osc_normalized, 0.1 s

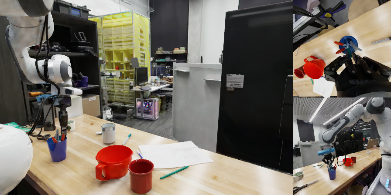R 405 350 120, -15 -13 -98, 45 87 -19, 18. Camera -38 -386 442, 82 53 -21, 54 -84 -1

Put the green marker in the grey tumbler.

[0.006, 0.002, 0.013, 0.000, 0.000, 0.000, 1.00]
